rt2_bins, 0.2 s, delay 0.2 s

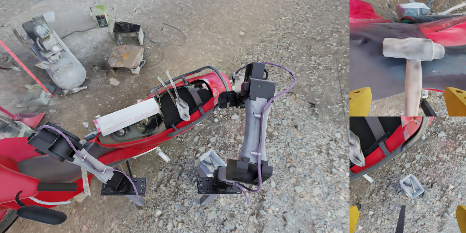R 275 -270 910, 47 1 -88, 3 -100 1, 93. L 217 566 577, 41 3 -91, 43 -89 16, 68. Camera -190 -12 1544, 53 -1 -85, -1 -100 0

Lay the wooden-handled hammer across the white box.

0 128 128 128 128 128 128 0 128 128 128 128 128 129 70
